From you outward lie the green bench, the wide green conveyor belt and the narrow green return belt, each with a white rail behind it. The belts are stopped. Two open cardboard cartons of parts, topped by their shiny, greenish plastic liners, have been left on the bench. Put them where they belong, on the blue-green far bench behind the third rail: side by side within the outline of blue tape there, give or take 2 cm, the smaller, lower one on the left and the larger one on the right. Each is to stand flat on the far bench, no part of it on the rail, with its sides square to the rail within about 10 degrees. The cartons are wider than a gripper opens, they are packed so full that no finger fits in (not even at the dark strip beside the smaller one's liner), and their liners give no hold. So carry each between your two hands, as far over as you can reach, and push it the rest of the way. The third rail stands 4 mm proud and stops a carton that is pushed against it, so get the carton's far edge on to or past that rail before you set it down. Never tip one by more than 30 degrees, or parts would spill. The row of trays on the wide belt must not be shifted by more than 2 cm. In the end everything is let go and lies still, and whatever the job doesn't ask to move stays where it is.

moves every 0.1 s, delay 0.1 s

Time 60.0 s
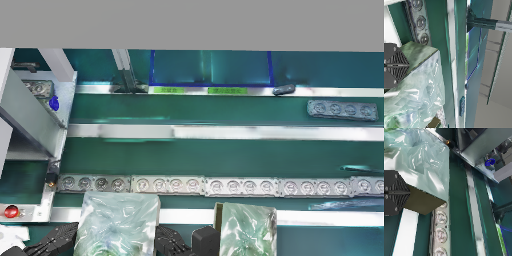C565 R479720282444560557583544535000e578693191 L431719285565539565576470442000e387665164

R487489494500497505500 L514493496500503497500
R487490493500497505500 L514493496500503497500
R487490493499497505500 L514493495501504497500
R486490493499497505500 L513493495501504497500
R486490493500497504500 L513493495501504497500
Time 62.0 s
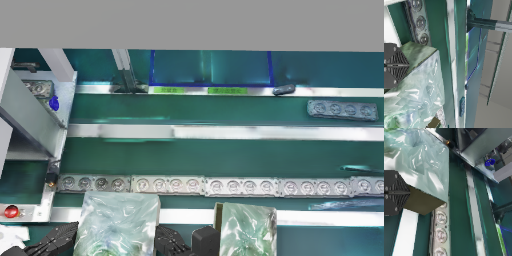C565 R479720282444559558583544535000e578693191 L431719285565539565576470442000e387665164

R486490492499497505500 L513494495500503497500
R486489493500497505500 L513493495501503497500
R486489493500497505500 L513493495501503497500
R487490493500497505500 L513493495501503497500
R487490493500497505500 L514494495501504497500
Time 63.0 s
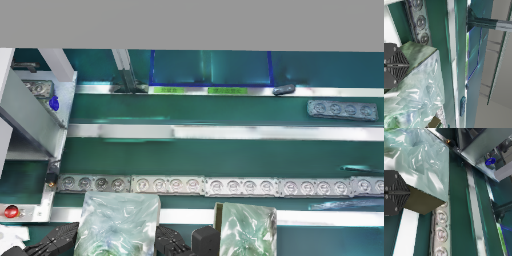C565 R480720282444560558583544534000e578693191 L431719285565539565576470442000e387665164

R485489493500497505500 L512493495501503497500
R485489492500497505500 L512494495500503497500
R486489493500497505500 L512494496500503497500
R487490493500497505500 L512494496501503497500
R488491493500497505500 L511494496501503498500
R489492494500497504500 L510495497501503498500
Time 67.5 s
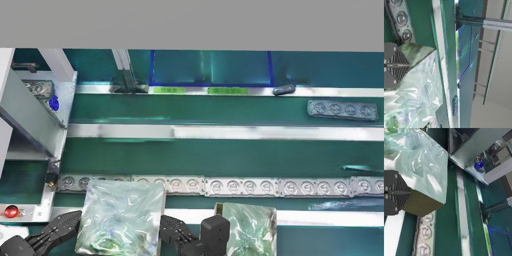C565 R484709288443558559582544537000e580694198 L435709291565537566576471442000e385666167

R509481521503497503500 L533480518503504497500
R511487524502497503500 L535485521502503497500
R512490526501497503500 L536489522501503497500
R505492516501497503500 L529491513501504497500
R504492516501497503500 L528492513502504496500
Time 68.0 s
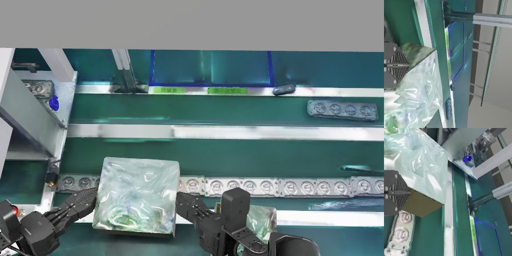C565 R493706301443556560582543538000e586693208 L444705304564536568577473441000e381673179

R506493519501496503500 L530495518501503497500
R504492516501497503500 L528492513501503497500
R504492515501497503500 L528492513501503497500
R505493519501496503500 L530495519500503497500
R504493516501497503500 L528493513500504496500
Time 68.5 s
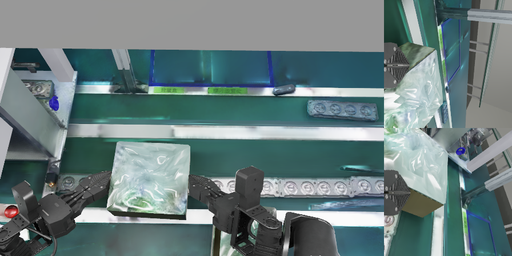C565 R500706312442555560582542540000e589691214 L452705315564535569577474442000e380680190

R503492515501497503500 L528493513501503496500
R505493519500496503500 L530495518501502497500
R503493515500496503500 L528493513501503497500
R503492516501497503500e500499512 L528492514501503497500
R505493519501496504500e500498514 L530495519501503497500
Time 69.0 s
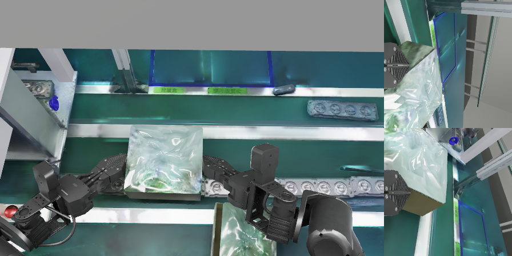C565 R508706323442555560582541540000e593688221 L460705326564534569577474442000e383687204

R502492516501497504500 L528492514501503497500
R504493515501497503500 L529493513501503497500
R508494518501496503500 L534495516501503497500
R506494514501497502500 L532494511500503496500
R507494513501497502500 L533494510500503496500
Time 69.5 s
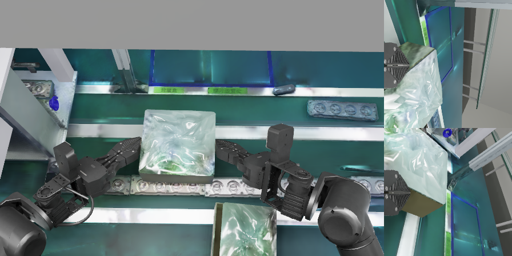C565 R517706335442554561581541541000e594686227 L468705337563533570577475442000e389693216

R510495515501496503500 L537496513501503497500
R510496513501497503500 L536494509501504497500
R509496513501497503500 L536495509501503497500
R511496516501497503500 L539496513501502497500
R510496514501498502500 L537494509501503496500
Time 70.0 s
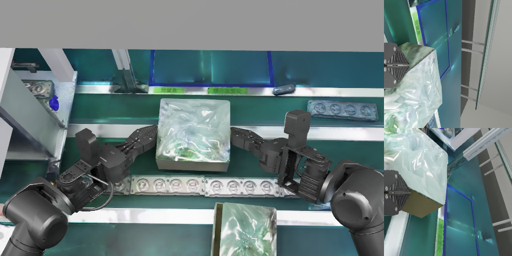C565 R527706344441553561581541543000e598682231 L479706346563532571578475443000e397697226

R509495513501497503500 L536494509501504497500
R510496516501496503500 L538496513501503498500
R509496514501497502500 L537494509501503497500
R508495514501497503500 L536494510501503497500
R511496517502497503500e499495512 L539495513501503497500
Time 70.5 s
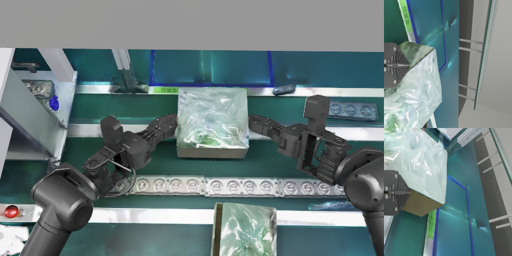C565 R539707353441553561581540543000e600678236 L490707355563532571578476442000e407699236

R509496515502498502500e499497511 L537493509501503497500
R507495515501497503500 L536493510501503497500
R509495518501496504500 L538494514501502498500
R509495516501497503500 L537492509501503497500
R507497517502497502500 L536494511501503497500e513492522
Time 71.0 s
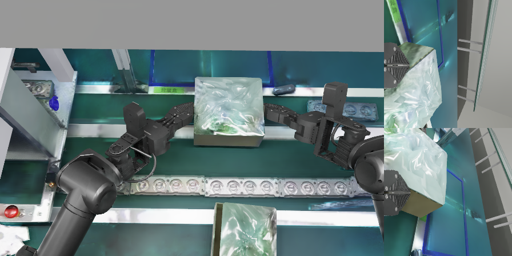C565 R550709363440552561580540544000e601674241 L502708364562531572579476443000e417699245

R507500521502497502500 L536499516501503498500e514489526
R502500515501498502500 L532497509502504498500
R498504516501498503500 L527501510502503497500
R495509521501496503500 L525509516501503498500
R494514520501497503500 L525513513500503498500e514489520
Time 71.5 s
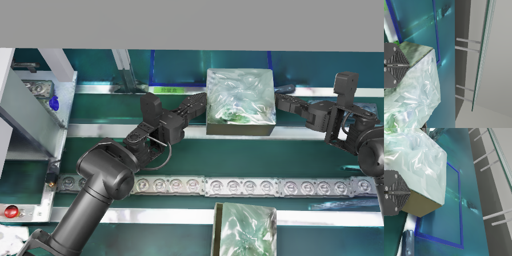C565 R559713372441552561580539544000e599671248 L510712373562530572578476443000e423695253

R490512515501497503500 L520511509501503498500e509489517
R486512506500497503500 L515511501
R486510500500498502500 L513510496500502499500
R491505499 L509505495
R496507496500499501500 L504507494499501500500e494497503
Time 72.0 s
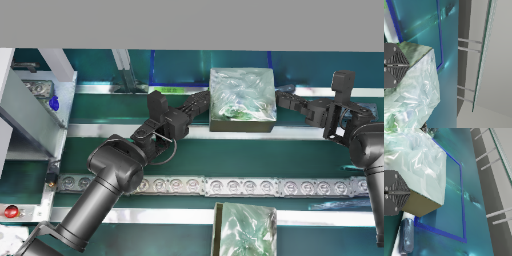C565 R561719378440552562580539545000e596671253 L512719379562529573578476443000e426692259

R500506495 L500507493e489497503
R503504494 L498506494
R506502496499500499500 L495501497500501501500
R508502497 L494500498
R506500498 L496501498
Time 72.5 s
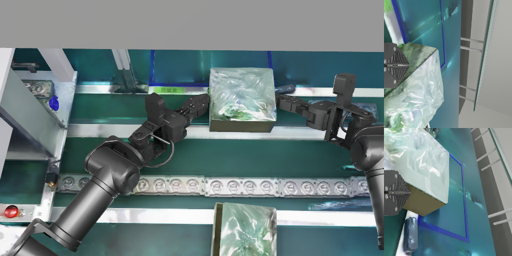C565 R562721376440552561580540545000e596671253 L510720377563530572578476442000e423691259

R506500497 L496502497
R507500497 L495502496
R508500496 L494502496500499500500e488498500
R505500498 L497501497e491497502
R503500499e498503499 L501501498
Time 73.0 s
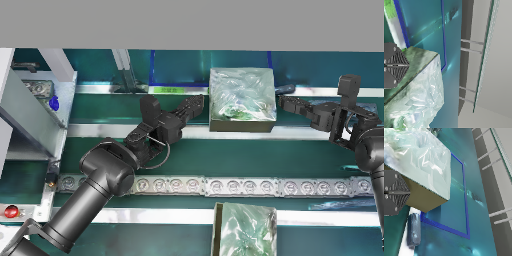C565 R565721375440552561580540544000e597671252 L507721376562530572578475443000e420691259

L503499499
L502500499
L502501499
L502501499
L502500499
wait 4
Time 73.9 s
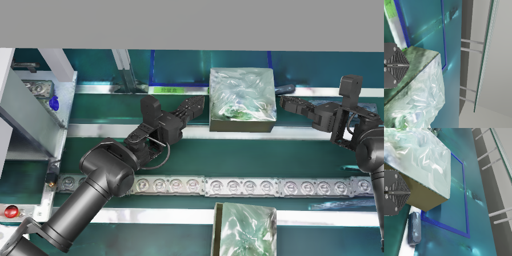C565 R565721375440552561580540544000e597672250 L508721376562530572578476443000e418691258

hold
R500501493500502499500 L497497493
R500502485500503498500 L495494487499501501500
R502506472499505496500 L490491478
R504507465499507494500 L486485472
R502507467499506495500 L488487474500501499500
R500508467499506495514 L490489473499502500500
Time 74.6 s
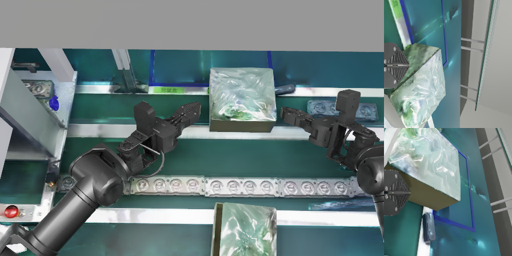C565 R565722365449556566586535537000e601675238 L505716367563531571578476442000e410692253

R499508465499508494506 L490489471
R498508464498507495500 L490488471
R487509469498508494512 L494492468499501500500
R478509474499510492514e477526476 L496495466
R475506481499506496511e478522484 L499497475
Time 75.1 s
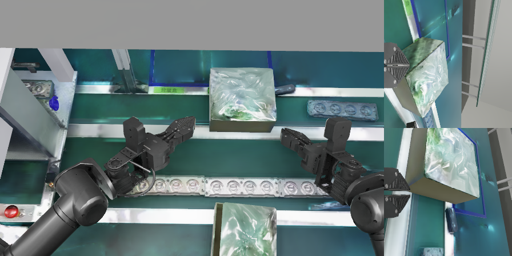C565 R564726350467562571594524523009e601681223 L501710352564532570577475441000e400692245

R474504491500506497531 L500500478
R472504497500509494528 L499500477499501500500
R458506495499508494521 L500500474
R458503499499508495528 L500500473e494504481
R459502503500507495523 L501500469e494504478
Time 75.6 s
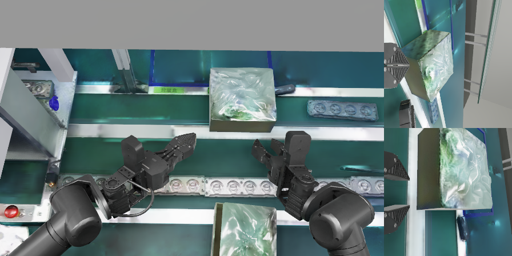C565 R550730345486566574599514507044e587692221 L502709339565533568576475440000e395692238

R467501504500505496516 L500501475
R474501509500503498512e473509514 L500500473499501500500
R481501516500503498508 L501499468
R487501511500501499505 L501500476
R492500514 L502500475
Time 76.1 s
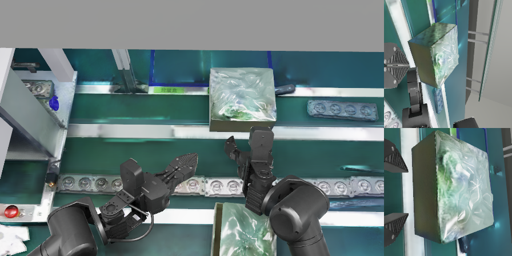C565 R537731349496567574600508499068e573698227 L503709325566533567575474439000e391693229

R498500520 L500500470499500501500
R498498517 L502501475
R500498518 L502501475
R500500523501500501500 L501500468499501500500
R501499518e504494513 L502501474
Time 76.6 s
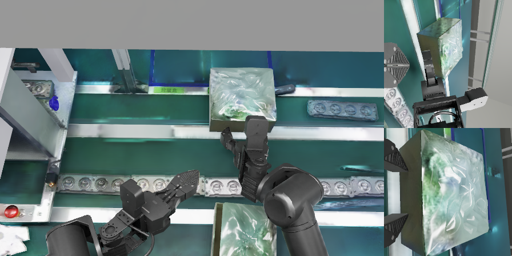C565 R535731356495567574600508500069e570697234 L504708313566534567575474439000e388692223

R501498522502501500500e504494515 L501501476e496499483
R503499530503501499500 L500500470e495498478
R503497524 L501501475
R502497525503501500500 L502500475499501500500
R501499532503500501500 L501499470
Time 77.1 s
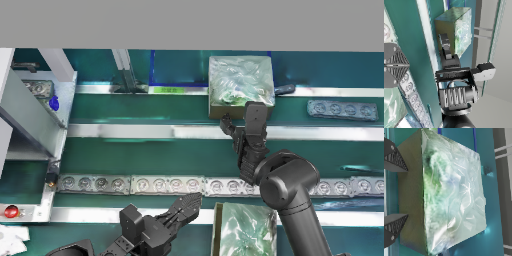C565 R535731367496564577600508499070e570694242 L505708300567535566574473439000e385691215

R502498525 L501501474
R502497526502501500500 L502501474498501500500
R501499533503501500500 L501500470
R501498526 L502500475
R502498525502500500500 L501502481499501500500
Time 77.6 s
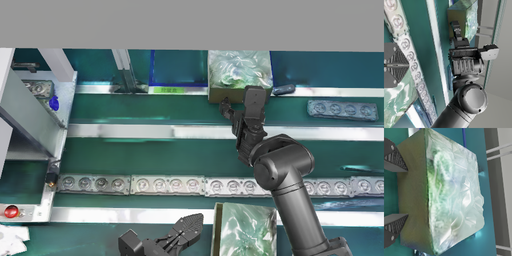C565 R535731381495561579600509499070e567690251 L506707287567535565574473438000e383688209

R501498529503500500500e498487521 L500500485
R502497527 L500501486
R502496522502500500500 L500501492
R503497519 L499501496
R502497517502501500500 L499501498
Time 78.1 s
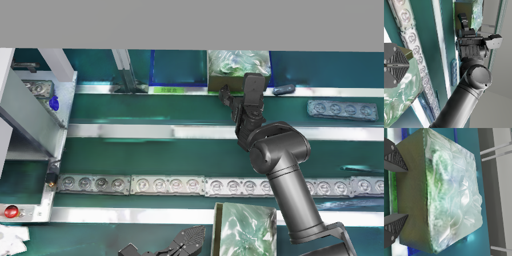C565 R535732392494558581599510500070e565685259 L507707281568535564573472438000e382687206

R502496515
R501497512 L499501499
R501497509
R501497508e504493507
R501497508502500500500e505492507
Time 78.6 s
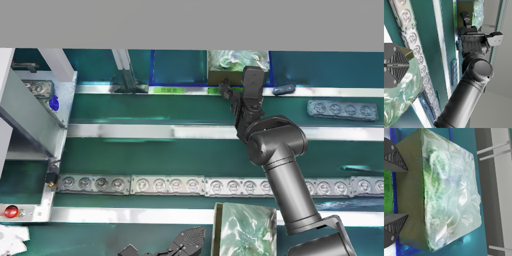C565 R535732397495557582599511499070e562683263 L507707281568535564573472438000e381687206

R504497509
R504498509
R504497506
R502497503
R502497502
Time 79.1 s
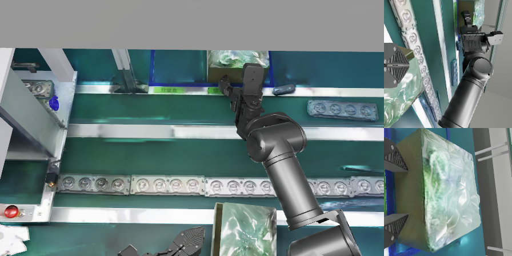C565 R535731400495556582599510500070e563680265 L507707281568535564573473438000e381686206

R502497502
R502497502
R502498502
R501498501
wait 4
R500496493
R500494486
R501495473
R502495464499499501500
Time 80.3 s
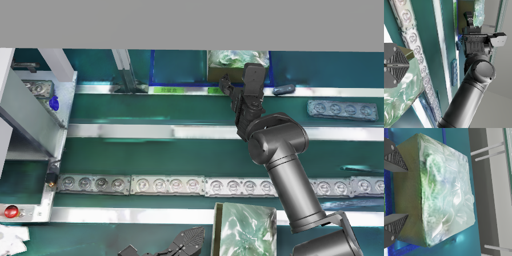C565 R536727397495555583599510499070e565682263 L507707281568535564573473438000e381686206

R502495467
R505497467499497502485
R506495465498496502485
R511495463498496502489
R506498476499497501500
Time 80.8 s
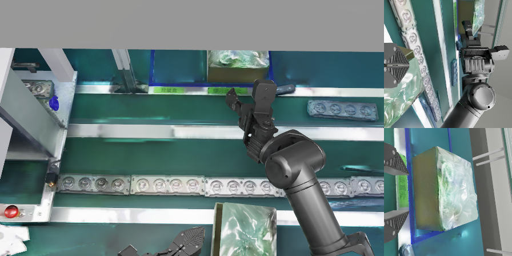C565 R538722381490555583599514503058e576687250 L507707281568535564573473438000e381686206

R508500476499497501485
R507497469498496503485
R512495463498495503489
R508499476499497501500
R508499476499497501485 L501500500501501500500
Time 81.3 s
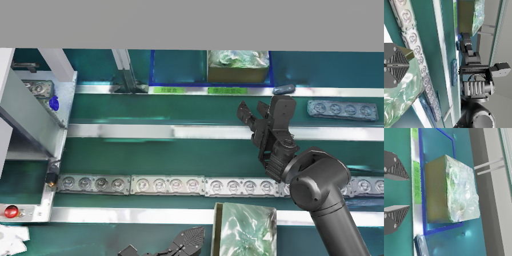C565 R542718369483555582598518509043e587687239 L507707281568535564573473438000e381686206

R507496468499495503485
R513494463499495502489e520496467
R509500476498497501500e509499478
R507499476498497502485
R508495469499496503485
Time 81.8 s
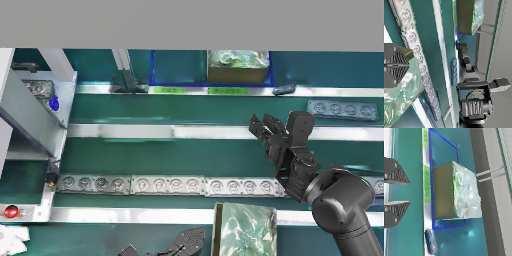C565 R546714356476554580597522515027e595685228 L507707281568535564573473437000e381686206

R512495463499496503489
R508500475498497501500
R507500475498497501491
R507497468499495503492
R510497462498495503494 L500500501
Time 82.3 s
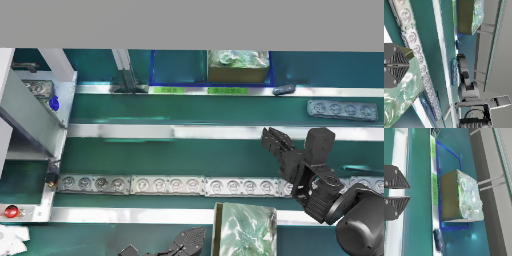C565 R550710343468553578594526521009e602680215 L507707281568535564573473437000e381686206

R508502475498498501500
R505502475498497501495e501495475
R503502466499495503500
R506502460499496503500 L500500500501500500500
R505505473498498501500
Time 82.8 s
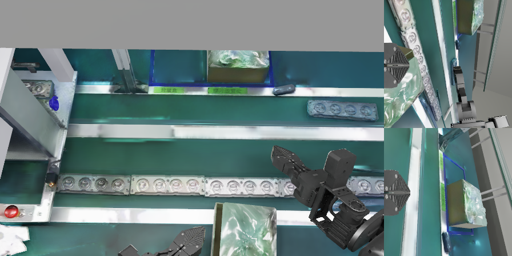C565 R553707329460552576591530528000e605675200 L507707281568535564573473437000e381686206

R503505474498498502500
R502503467498496503500
R504505460498496503500 Le498499504
R504505474498498501500 Le498499504
R503505473498498502500
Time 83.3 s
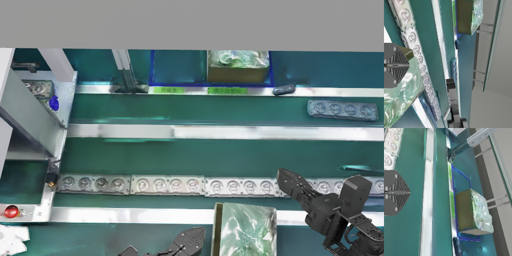C565 R555707314453551573588534533000e604670185 L507707281568534564573474437000e381686207

R502502466499496503500
R505505459498496503500 L499499501
R504505473498498502500
R504505474498498502500e487491477
R502502467498496503500 L500499501
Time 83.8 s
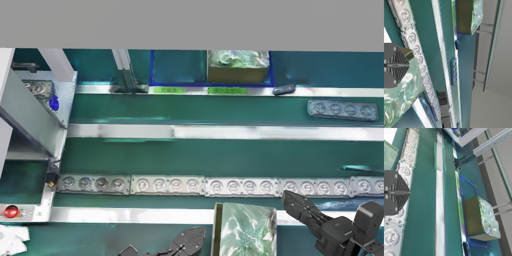C565 R556707300447549569584538538000e599664171 L507707281568535564573474437000e381686207

R505503461498497503500 L501500500501500500500
R504504474
R503505477498499502500
R501502476498497502500
R503503476498498502500 L500500500
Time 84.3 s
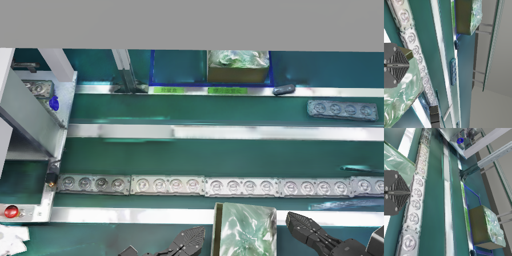C565 R557707287441547566581541543000e593658160 L507707281568534565573474437000e381686207

R502503480
R502503483499499501500
R501502487
R501502490498499501500
R500502491
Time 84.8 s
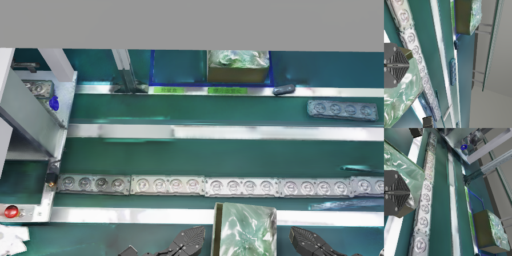C565 R558707280439547564579543545000e589653155 L507707281568534565573474437000e381686207

R501503491
R501503490499499501500
R501502490
R502503492
R501503494
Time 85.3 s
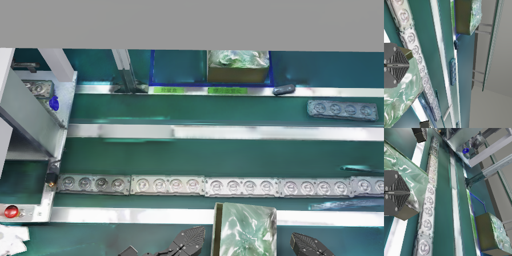C565 R558707276437546563578543546000e588651153 L507707281568534565573474437000e381686207

R500502497
R500502498
R500501498
R500502498
R500502498
R500501498
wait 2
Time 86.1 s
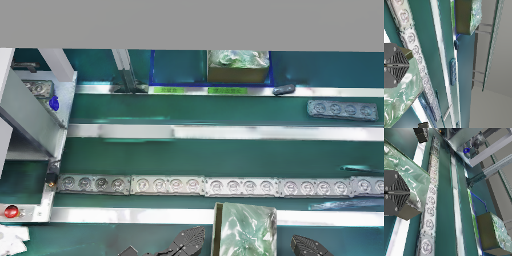C565 R558707275437547562578544545000e587650153 L507707281568534565573474437000e381686207

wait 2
R500507500 L500506500
R499513500 L501512500
R498524501 L502525500
R497532502 L502533500
R496522501 L501526499
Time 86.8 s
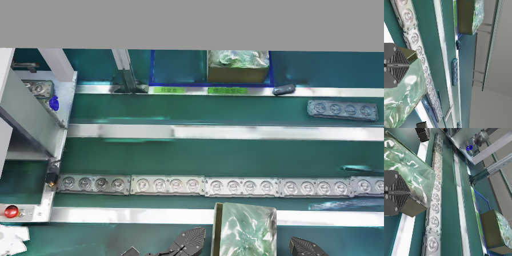C565 R559715275438547562578544545000e587653153 L507713281568533565573475436000e382687206

R493519502 L503523499
R493524502 L506524500
R490521502 L509523499
R488512503 L511514499
R488504503501499501500 L511504499
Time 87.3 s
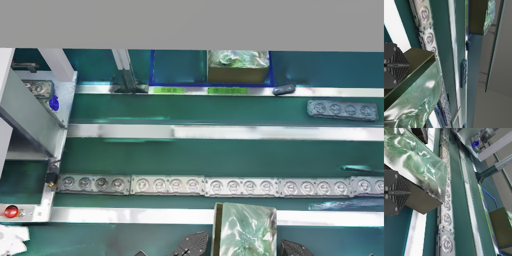C565 R555725275437547562578544545000e586658155 L510725280568534565573475437000e386690204

R490501502 L509501499e509506495
R492499502 L506499499500500499500
R493497502501499501500 L504499499
R492496501 L504498498
R490495500501498502500 L505498497499501498500
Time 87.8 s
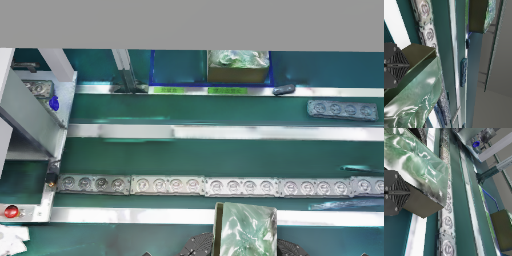C565 R553727276437547562578545545000e586659156 L512726280568534565573474437000e389692203

R489493500501498502500 L506496496
R489492501501498503500 L507494496
R488487502501497503500 L506489497
R487482503502497503500 L506484498500502498500
R485474506502497502500e498500499 L504476502501502497500
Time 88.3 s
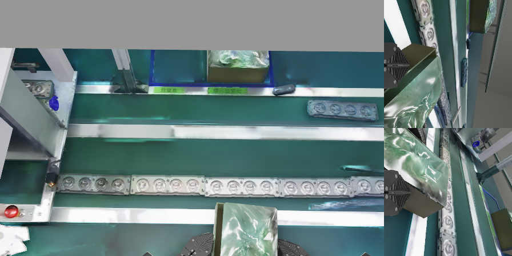C565 R553726276437547562577545544000e586659156 L513725280568534565573474437000e389692203

R484470507502498503500e499501500 L502473504
R481467513503497503500 L499470509
R478468516502497502500 L497471512
R476469518503496502500 L494472515500500498500
R475470519503496502500 L494473516
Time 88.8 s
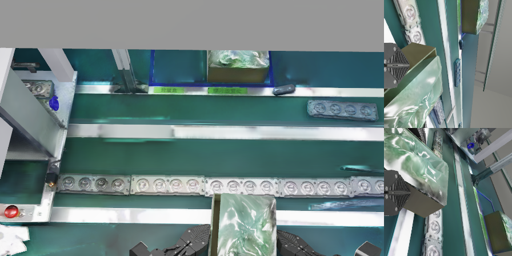C565 R550717281438548562578545544000e588660157 L510716285568534565573474437000e386691206

R478476515502497502500 L497478511
R480479510503496503500 L499482508
R483485504502496503500 L502488501
R486488501502497503500 L504491498
R487490500502497502500 L505493497
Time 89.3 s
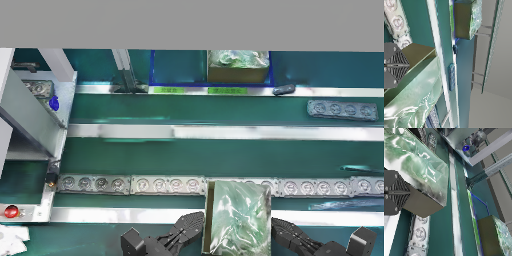C565 R547711286437547562577545545000e591663162 L507710290568533566574474437000e384689209

R486490499502497503500 L505493497
R486491499502497503500 L505493497
R487491499501497503500 L505493497
R487491499501497503500 L505494496
R487491499502497503500 L505493496
R487491499502497503500 L505493496
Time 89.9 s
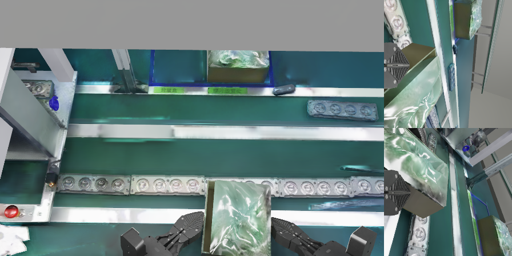C565 R547711286437547562577544545000e591663162 L506710290568533566574474437000e384689209

R487491499501498503500 L505494496
R487492499501498503500 L505494497
R487491499501497503500 L505494497
R487491499502497503500 L505494496
R484491505502497502500 L503494502
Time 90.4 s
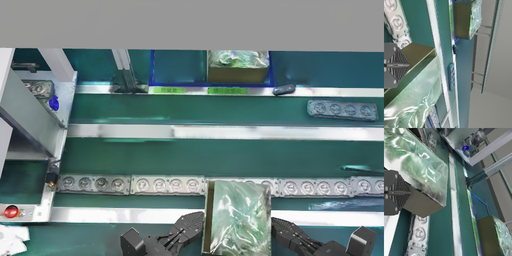C565 R547711286437547562577545545000e591663163 L507710290568533566573474437000e384689209

R482492511501497502500 L501494508500500498500
R477491522501496502500 L496494520
R474491530502496502500 L493494527500499498500
R476490523502496503500 L495493521
R477491522501496503500 L496493520500500499500
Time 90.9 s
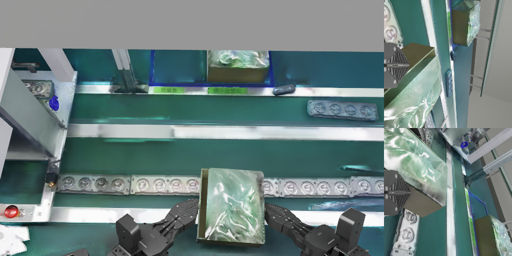C565 R544711296438548562578543545000e596669172 L503710299566533567575474439000e384689212

R476492528501496502500 L495494524500500498500
R475490527502496502500 L495493525
R475491527502496502500 L495493524500499498500
R475492529501496502500 L494494526500499498500
R476490526501496502500 L496492524e507505507
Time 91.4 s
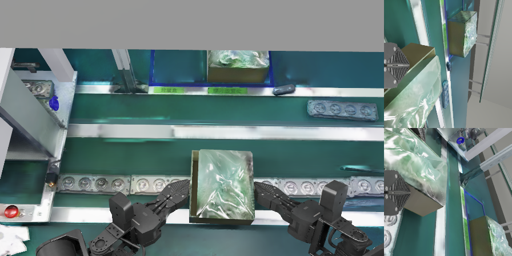C565 R538711310438549561578543546000e600677189 L497710311564534569577474442000e384689217

R476490526501496502500e498515538 L496493524500499498500e508506508
R474491529501496502500e495516541 L495493527
R475490527502496503500 L496492524501499498500
R475490527502496503500 L496492525
R475493529501497502500 L496495525500500498500
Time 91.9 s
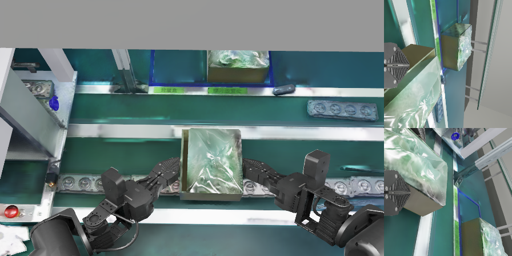C565 R532711324437549560578542547000e599683207 L491710325561534572579475445000e386690222

R475491525501496502500 L496494524500499499500
R474493526501496502500 L496495523
R474495529501497502500 L496496525500500498500
R474494525501497502500 L497497523e510505509
R474494526501497502500 L497497523500500498500e511505509
